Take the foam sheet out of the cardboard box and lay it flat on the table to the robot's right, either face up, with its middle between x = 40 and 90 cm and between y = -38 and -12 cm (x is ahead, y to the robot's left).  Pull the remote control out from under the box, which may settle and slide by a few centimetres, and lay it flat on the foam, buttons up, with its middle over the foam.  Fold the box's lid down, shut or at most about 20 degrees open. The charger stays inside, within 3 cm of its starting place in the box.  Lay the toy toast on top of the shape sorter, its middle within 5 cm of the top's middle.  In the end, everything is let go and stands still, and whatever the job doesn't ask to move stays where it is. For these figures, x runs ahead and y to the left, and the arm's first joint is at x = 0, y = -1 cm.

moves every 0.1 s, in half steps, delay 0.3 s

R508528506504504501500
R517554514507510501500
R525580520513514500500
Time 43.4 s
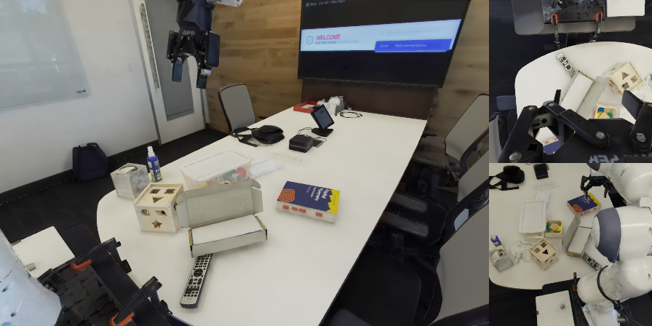C527 R470521384479597486429494570088e397447312

R528592523514516501500
R528596523516518503500
R519568515512514502500
R519566515512514502500
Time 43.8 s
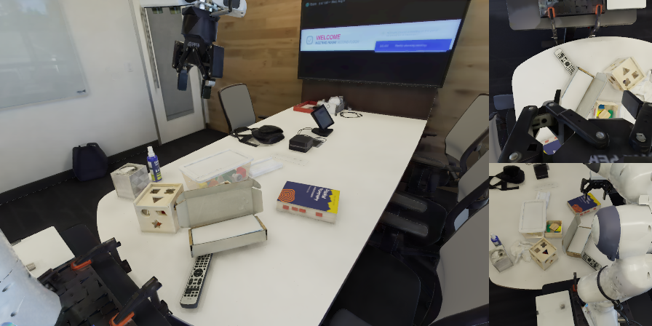C527 R472528386479597490431492572088e398447313

R520568519513514500500
R525578523516516500500
R520562516513514500500
R521566515512514502500
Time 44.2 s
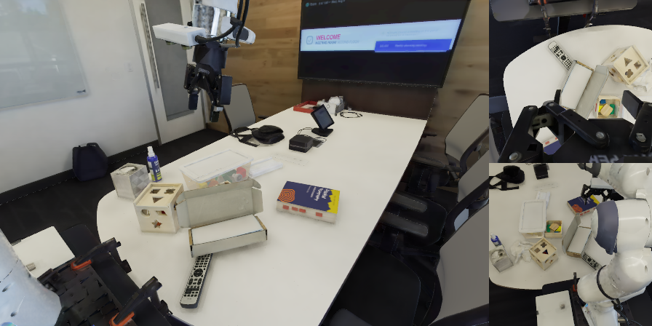C527 R475540388477597497436487576088e401447315

R525570517514514501500
R529580521516514500500
R523564513513510500500
R524568515513510500500
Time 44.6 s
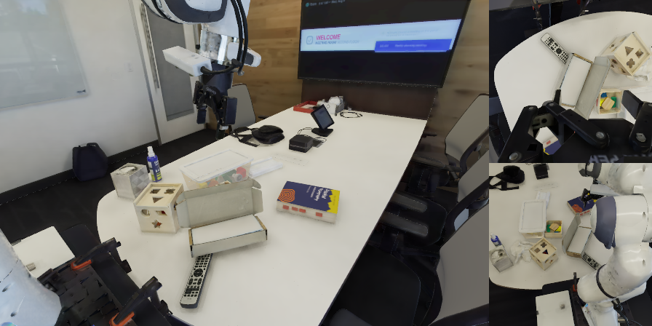C527 R478551391477597504442483579088e403448318

R526570519513512500500
R529580521516512500500
R524564515513508500500
R526568513513510500500
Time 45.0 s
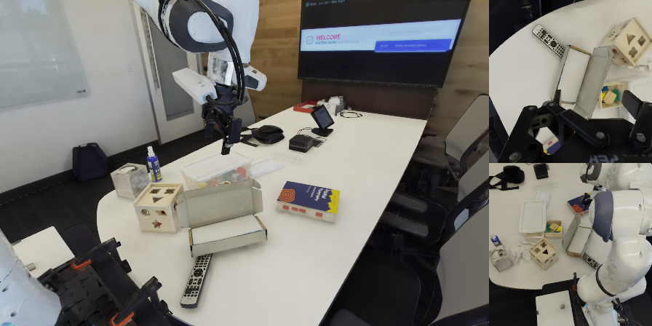C527 R481561394477597511447478582088e407448322

R529572516513510500500
R532582518516512500500
R527564511511508499500
R528570513511510499500
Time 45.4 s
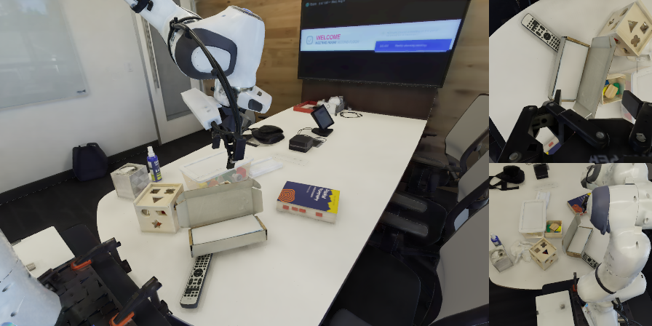C527 R484572397478596518453473584088e412450326

R530572517511510499500
R534582522514512499500
R527564517511508499500
R529568518511510499500
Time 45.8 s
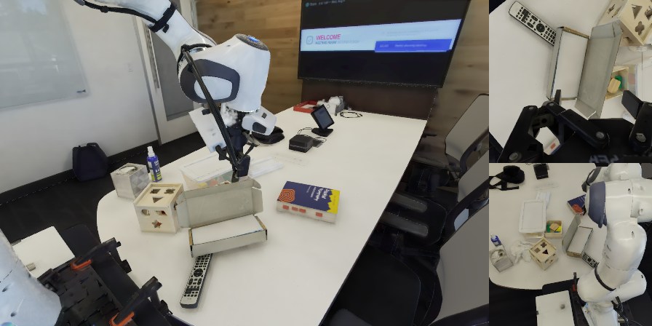C527 R487583399479594525458468585088e418453332

R534572525514510499500
R539580529515512497500
R532564524511508499500
R535570523511508499500
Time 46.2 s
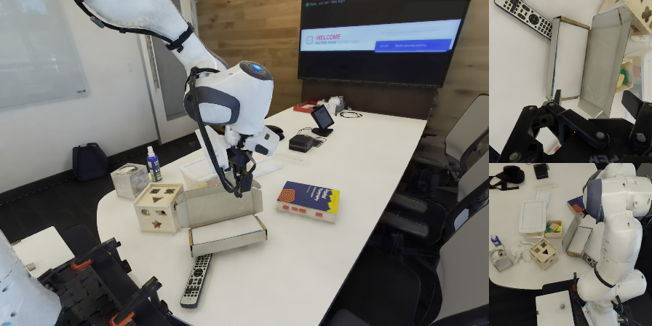C527 R490593401480593531464463586088e423457337

R539574529514510499500
R542582531515512497500
R535566526513508497500
R533572526510508498500
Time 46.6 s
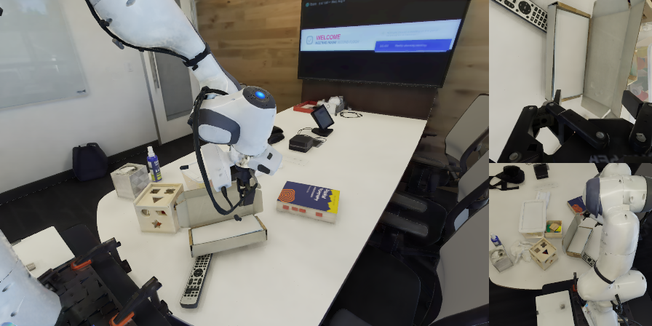C527 R493604403482591538469458586088e430462342

R532574531510508498500
R530574532510508498500
R524574530508506496500
R521566528507504498500
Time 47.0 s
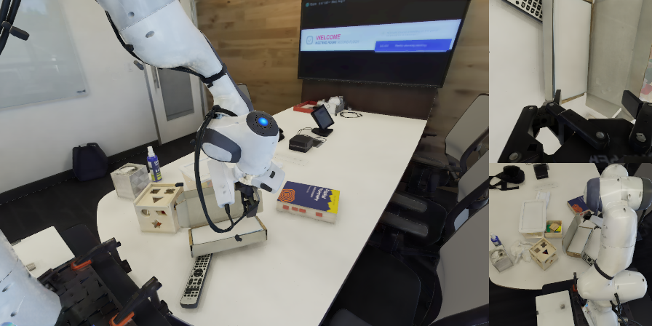C527 R496614406484589543474454585088e437469346

R520556526505502497500
R520544524505502497500
R518532519505502497500
R516524518504500495500
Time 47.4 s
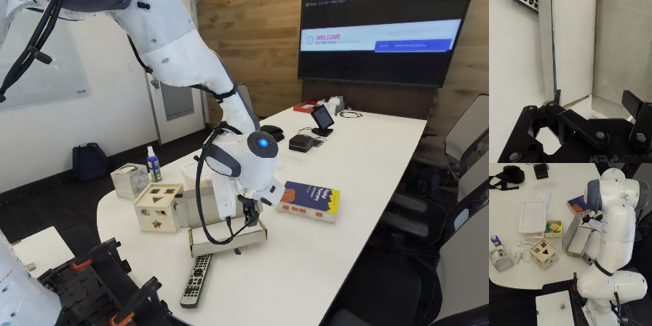C527 R497625409485588546477452585088e443476349

R514520514
R513520516
R511520514
R511520514
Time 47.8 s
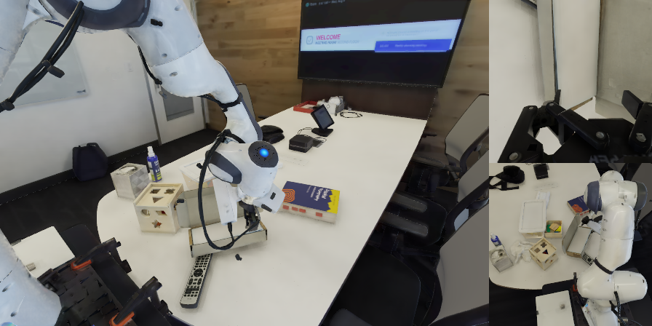C527 R497630410485587547478451584088e446480351

R511518512
R512512510
R511508509
R512504507
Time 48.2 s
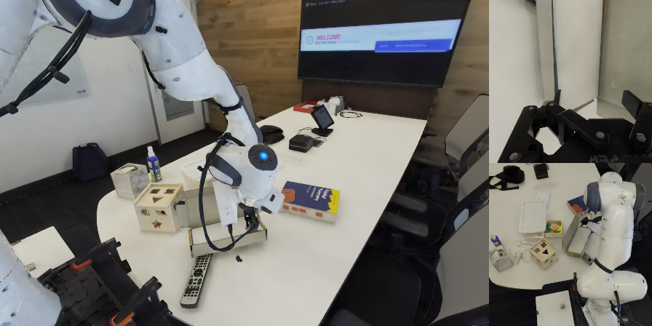C527 R497632412485587547477451584088e447482352

R512502507
R512500507
R511500506
R509502505
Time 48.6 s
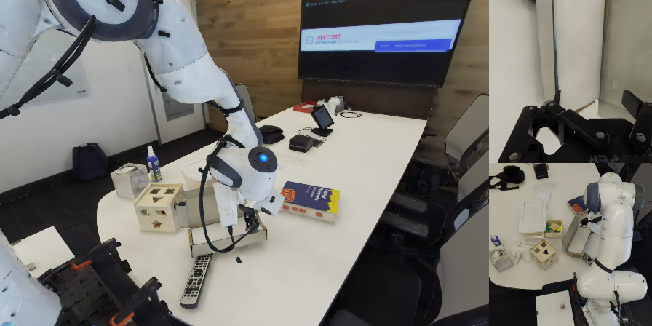C527 R497634412485587547477451584088e448483353

R506502502
hold
hold
hold
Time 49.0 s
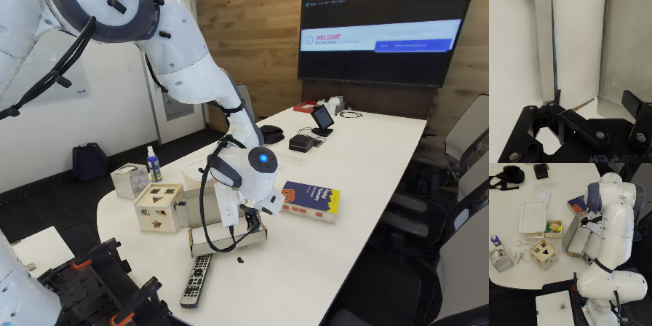C527 R499633413486587547477451584088e448483352

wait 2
R497506503
R496512505
R497518507
R497522507
R498522509
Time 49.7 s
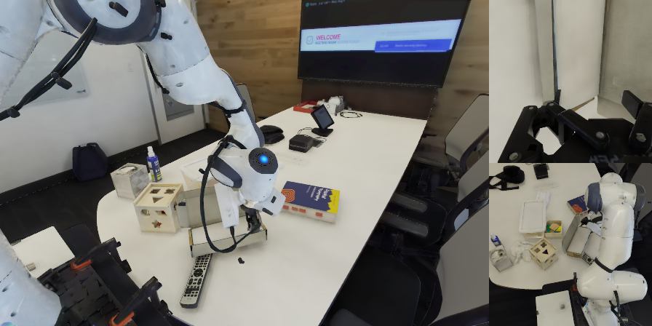C527 R499634413487587548476450584088e449484352

R499520507
R501514506
R501510506
R499508507
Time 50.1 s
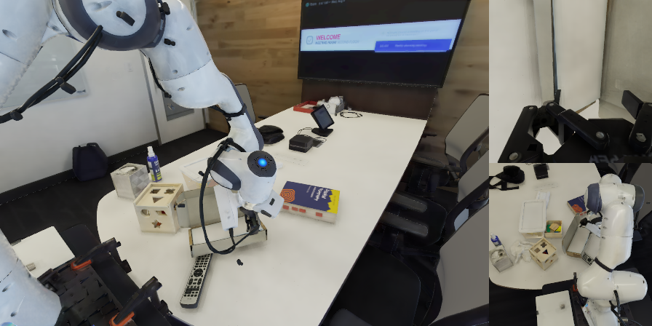C527 R498637414486587548477450584088e450486353

R500506510
R498506512
R497506513
R497506510
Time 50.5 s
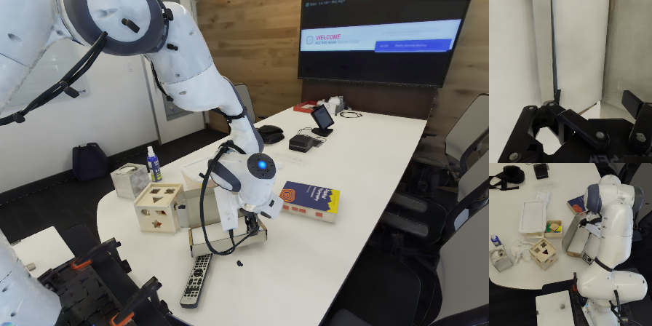C527 R498638415486587548477450584088e450487354

R497506510
R497502507
R498500506
R500494500494500498500
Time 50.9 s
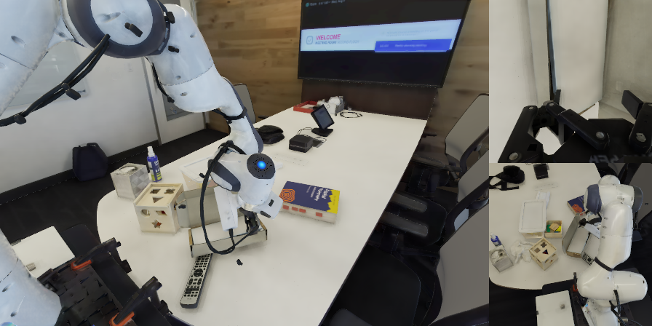C527 R498639416486587548476450583088e450488354

R501488496487500497500
R499494494472500493500
R498500490459500490500
R495504493450502488500
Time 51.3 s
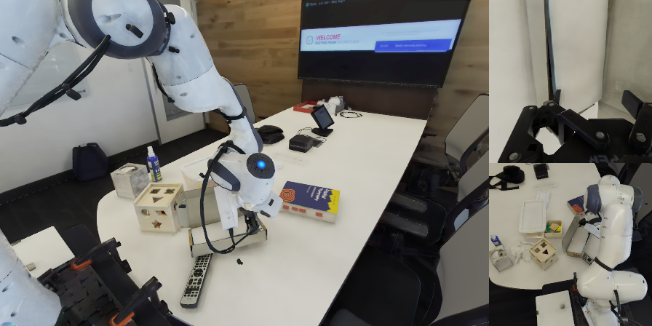C527 R498639417487587548476450583088e450488355

R494506498449502487500
R495506496458502489500
R501512493460502488500
R509518486460504488500
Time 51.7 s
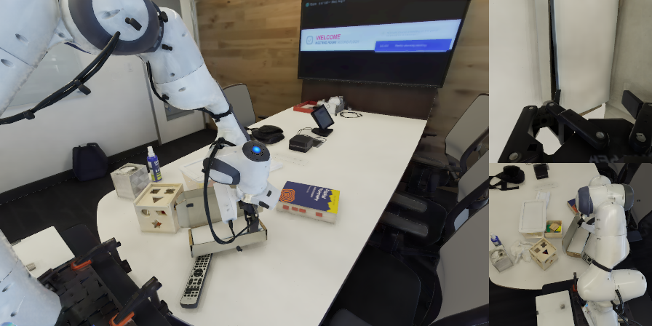C527 R498640416491594532474466590088e444488362

R514520483460504488500
R510514488469504493500
R506508492480502496500
R506502489487502500500
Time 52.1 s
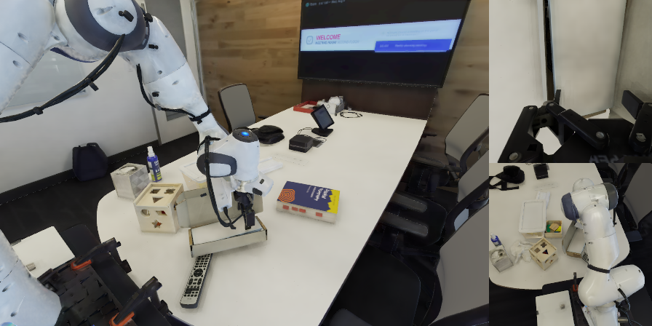C527 R497641417497599514472485595088e434490371

R507496488492502501500
R506494487493502502500
R503492490493502502500
R501494493493502502500
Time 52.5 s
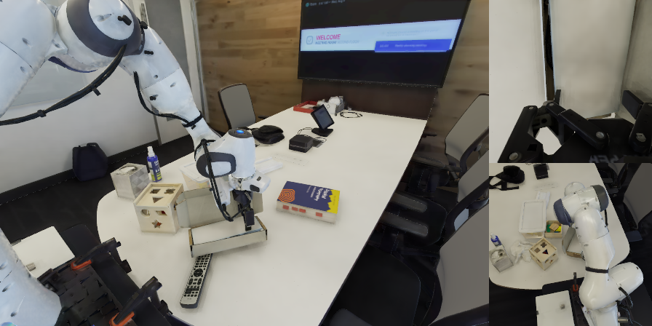C527 R497644417500600506472494596088e430493377

R497496497
R496498499
hold
hold
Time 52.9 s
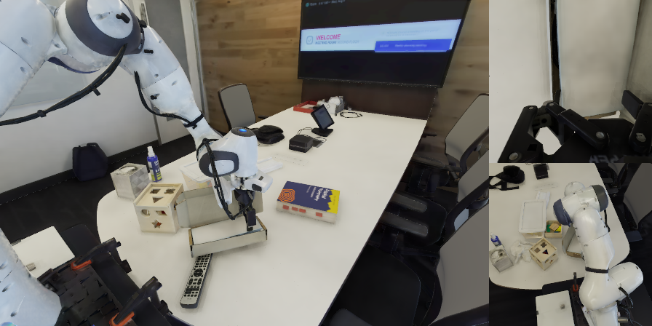C527 R498643415499600504473496596088e429493377

hold
hold
hold
hold
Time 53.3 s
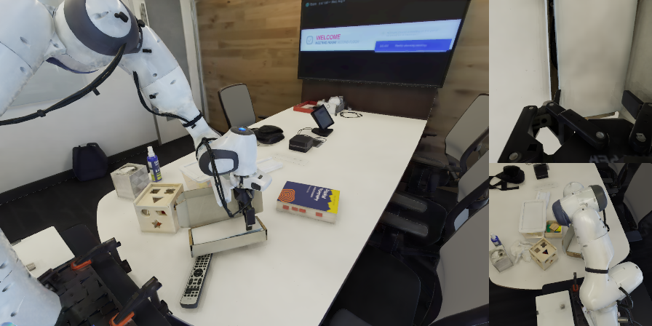C527 R498643416499600503473497596088e428493377

hold
R500504500
R500510497
R501516498
R500518500
R501520506
R502520510
R503520513
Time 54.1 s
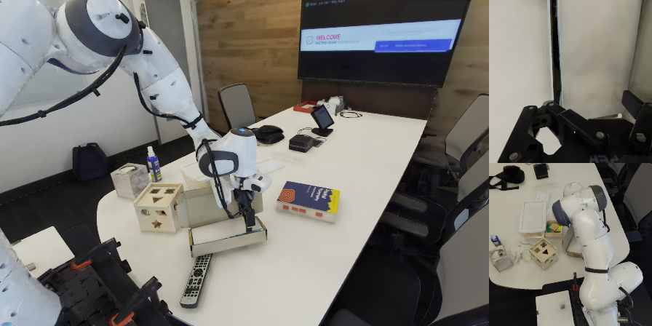C527 R498644414499600502473498596088e428494377

R501520514
R501518514
R502516517
R503514515508502499500
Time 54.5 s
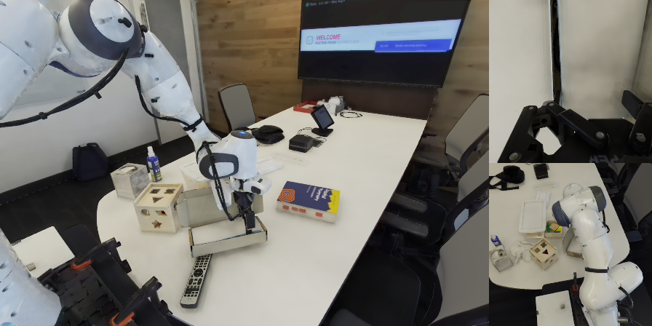C527 R498646414499600501473499596088e429495378

R503510515510502500500
R503508513512502502500
R506504512513502500500
R504498514519500502500
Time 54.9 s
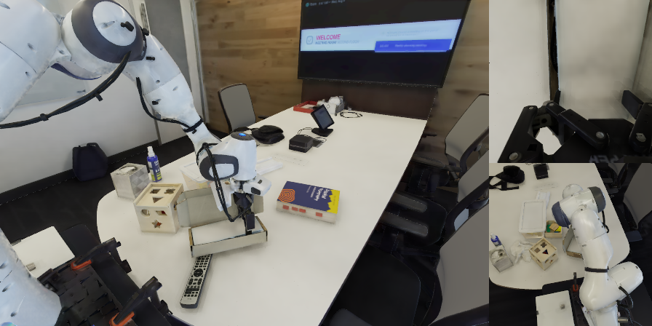C527 R497647415498600501472499596088e429496378

R503492515526500503500
R502484517535500505500
R501472514541500507500
R500460513546500509500
